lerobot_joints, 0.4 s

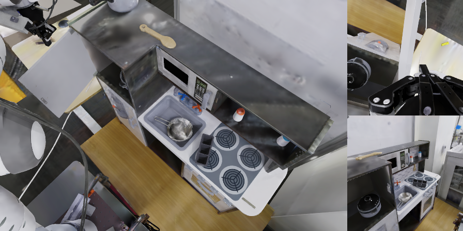R joints 14 19 40 -84 -8 99 33, 425 479 367, -4 5 -100, -35 94 6, 0. Camera 272 -244 952, 34 29 -89, 65 -76 0
{"j1.pos": 13.5, "j2.pos": 19.2, "j3.pos": 40.4, "j4.pos": -83.8, "j5.pos": -8.0, "j6.pos": 98.5, "j7.pos": 32.9, "grip.pos": 0}

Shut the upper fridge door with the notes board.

{"j1.pos": 13.7, "j2.pos": 19.7, "j3.pos": 40.2, "j4.pos": -86.3, "j5.pos": -8.5, "j6.pos": 102.4, "j7.pos": 33.9, "grip.pos": 1}
